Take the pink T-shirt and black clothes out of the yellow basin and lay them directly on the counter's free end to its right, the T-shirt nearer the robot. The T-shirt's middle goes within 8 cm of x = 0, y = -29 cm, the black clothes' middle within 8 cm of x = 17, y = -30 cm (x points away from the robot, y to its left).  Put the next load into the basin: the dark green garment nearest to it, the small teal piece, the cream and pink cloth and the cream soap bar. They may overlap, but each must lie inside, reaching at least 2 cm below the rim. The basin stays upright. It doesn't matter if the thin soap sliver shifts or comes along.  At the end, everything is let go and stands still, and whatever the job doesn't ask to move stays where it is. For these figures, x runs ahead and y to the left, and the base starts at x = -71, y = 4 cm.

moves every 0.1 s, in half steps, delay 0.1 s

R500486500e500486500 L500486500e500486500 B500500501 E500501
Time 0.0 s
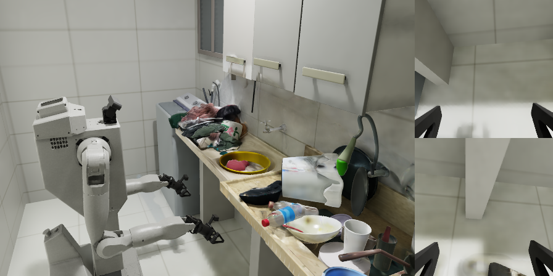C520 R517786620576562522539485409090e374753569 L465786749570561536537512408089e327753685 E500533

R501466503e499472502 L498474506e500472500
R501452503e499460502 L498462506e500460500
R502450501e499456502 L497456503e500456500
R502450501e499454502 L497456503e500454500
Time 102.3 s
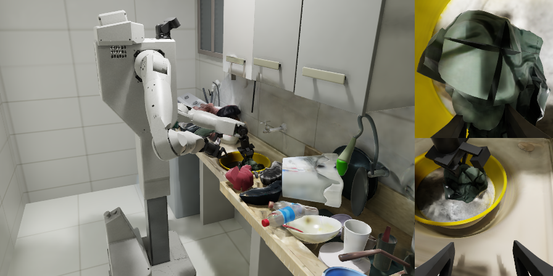C520 R523675661570554547558496419058e455613536 L567713714523597503404523487036e452638741 E500557

L519550495
L516524493500500500540
L508504490500500500540
L504498491498502499540
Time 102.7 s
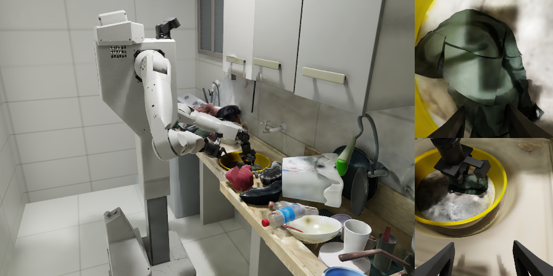C520 R523675661570554547558496419058e455613536 L570719714523597503404523487061e455637737 E500557

L497500492500502500522
L496502494500500500507
L495504496
L495504496
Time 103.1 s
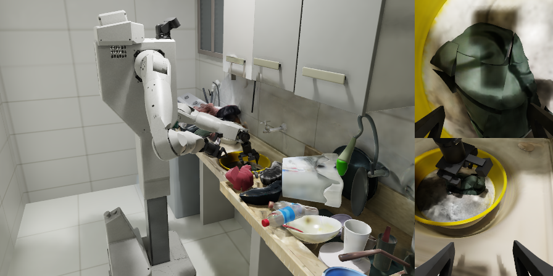C520 R523675661570554547558496419058e455613536 L570718714524597503404524487082e455637736 E500557

L497500497
hold
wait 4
L495462502
L490426504
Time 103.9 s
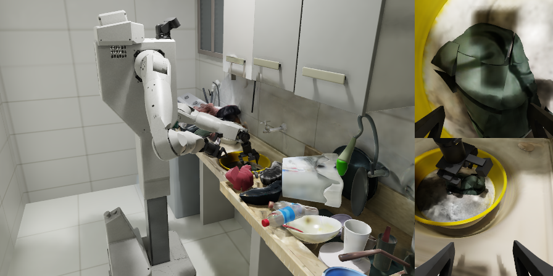C520 R523675661570554547558496419058e455613536 L569716713523597502404523486082e454637739 E500557

L473404524498498495500
L453408552499492493500
L425432574496484490500
L406456583493478486500
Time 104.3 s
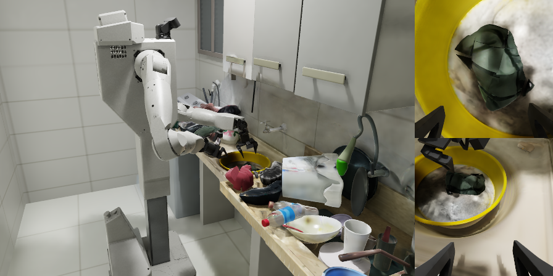C520 R523675661570554547558496419058e455613536 L564695717530595500406529481082e443640749 E500557

L395470581490478487500
L392472576490480487500
L401464570491480486500
L404460569491480486500
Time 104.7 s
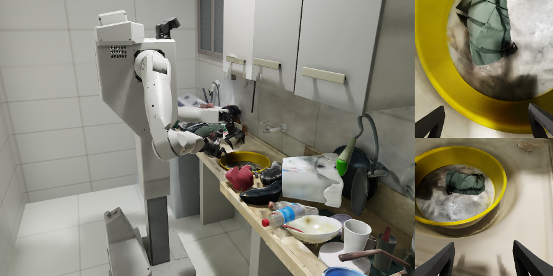C520 R523675661570554547558496419058e455613536 L546687732541591499415538464082e421644761 E500557

L418470555493484491500
L429480543494488493500e409508496
L460492520497494497500e448508486
L479502498
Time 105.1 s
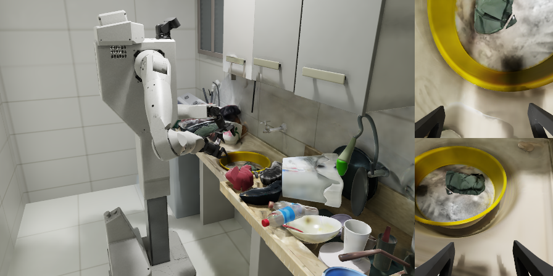C520 R523675661570554547558496419058e455613536 L534681744547588500422542453082e404645764 E500557

L491506484
L500496496
L500494500
L499496502
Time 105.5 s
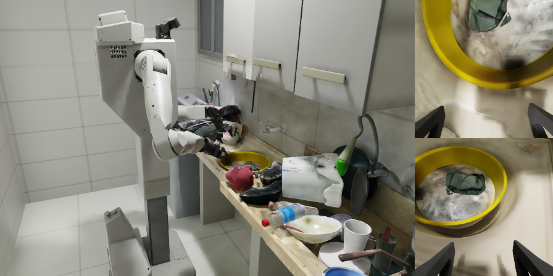C520 R523675661570554547558496419058e455613536 L533683741546589499421541454082e402646763 E500557

L499496502
L500496500
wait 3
Le500498500
L501496496497498497500e497498497
L504496491494496493500e490500494
L504496489491494490500e483502489
L500498483488494487500e476504484
L497502475484492485500e470506479
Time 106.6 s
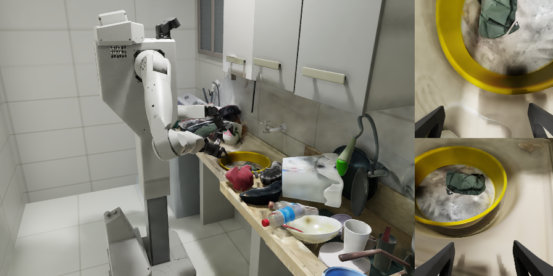C520 R523675661570554547558496419058e455613536 L536680741554584496427545449082e400646761 E500557

L495502474483488484500e465506475
L497498480483484483500e464506472
L496494483482480480500e460506471
L490496487480478479500e454506471
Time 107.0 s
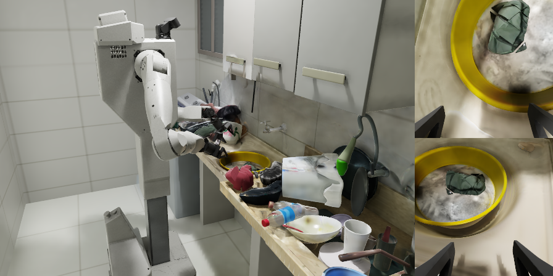C520 R523675661570554547558496419058e455613536 L537678738567574493440548436082e393648757 E500557

L483498495480474481500e451504467
L479500504479470483500e449504467
L474498511479468483500e450502465
L467500519480464486500e448500464
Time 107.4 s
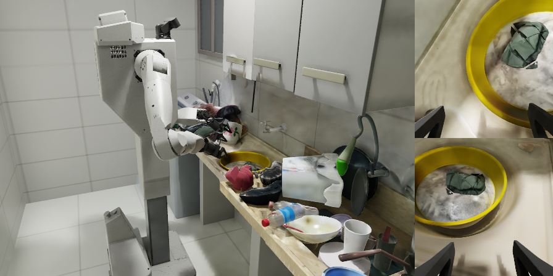C520 R523675661570554547558496419058e455613536 L535676740578562499464545418082e384649752 E500557

L459506527481460488500e446498463
L451512530482460491500e446496463
L443518535483458493500e446494463
L434520540484456498500e445492465
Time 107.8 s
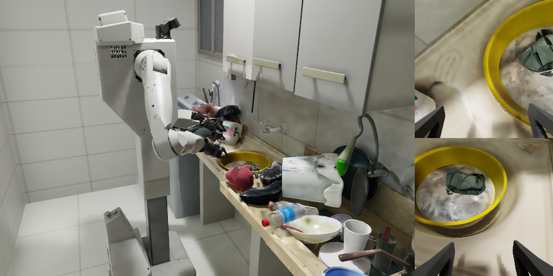C520 R523675661570554547558496419058e455613536 L527676749582555517495536407082e374649745 E500557

L428526540487456501500e448490464
L422528540488458504500e450490465
L416532537487458506500e449488467
L413532534491460507500e452486468
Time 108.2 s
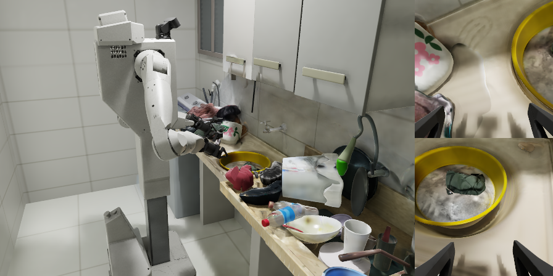C520 R523675661570554547558496419058e455613536 L512681759573558537526527407082e365647739 E500557

L413532528492464510500e456486470
L415530524491466512500e459486473
L421526520494470510500e465486475
L427524516496474511500e468486478
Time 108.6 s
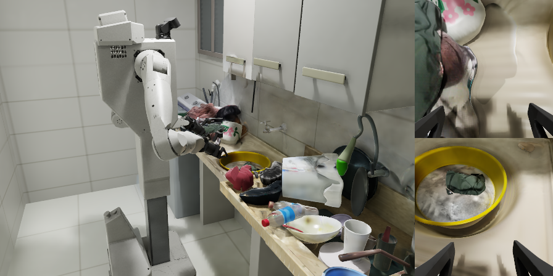C520 R523675661570554547558496419058e455613536 L496686766557564551546525415082e357645735 E500557

L435522511494478510500e471488480
L448516507494482509500e479490483
L460510503498488506500e484490487
L475508498499494504500e488492491
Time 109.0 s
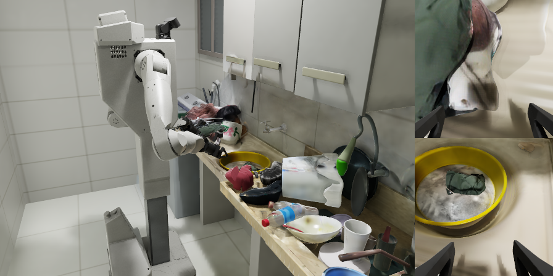C520 R523675661570554547558496419058e455613536 L486689768547569556556526421082e353644732 E500557

L486504497e493496495
L494502500
hold
hold
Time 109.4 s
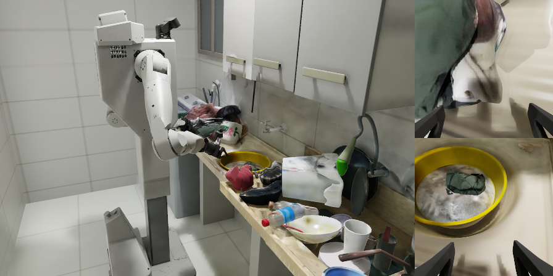C520 R523675661570554547558496419058e455613536 L484690768546569556556526422082e353644732 E500557

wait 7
L501510518498498506500
L504524538494496509500
L508530544494496509500
L515524543497498507500e535514488
L519524527e533514483
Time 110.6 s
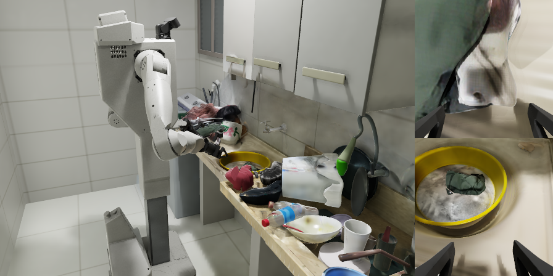C520 R523675661570554547558496419058e455613536 L484697775540575554556526422082e355645732 E500557

L518528514
L520530504
L517528511
L519526512
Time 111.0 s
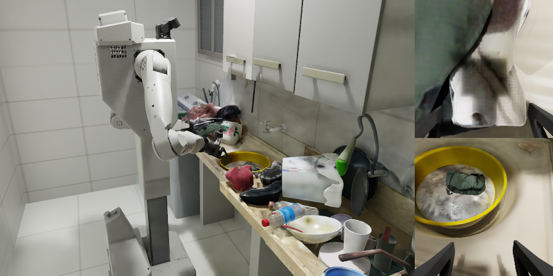C520 R523675661570554547558496419058e455613536 L486703778538575554557527422082e360647731 E500557

L521526513
L516512509503500499460e519504497
L509502504500500500460e509502493
L504496500500500500460
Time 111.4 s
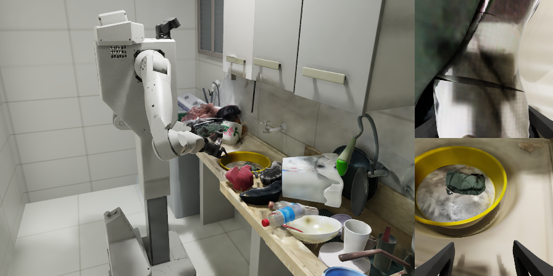C520 R523675661570554547558496419058e455613536 L489707778539575553557526422065e362648731 E500557

L504494501502500501460
L501496503502502501460
L503496503502502501460
L503496503
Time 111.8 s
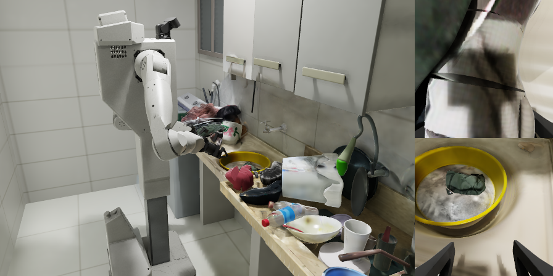C520 R523675661570554547558496419058e455613536 L489707778539575554557526422065e363648731 E500557

L502496501
L502496501
L502496501
L501496503
L501496503
L502496501
hold
L499496502
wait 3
L504480480
L509464461
L516452448499502497490
